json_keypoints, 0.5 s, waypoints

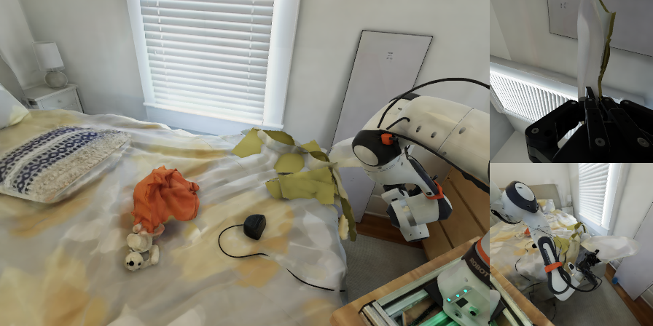R 529 -287 123, 88 -30 36, 28 -26 -92, 6. Camera -68 646 712, 75 -35 -56, -40 -91 4
{"arm": {"points": [423.0, -250.7, 80.0, 525.6, -283.5, 134.6, 532.9, -290.2, 110.8]}}

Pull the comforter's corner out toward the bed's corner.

{"arm": {"points": [431.5, -251.0, 45.0, 532.0, -273.6, 107.3, 539.0, -281.0, 90.1]}}
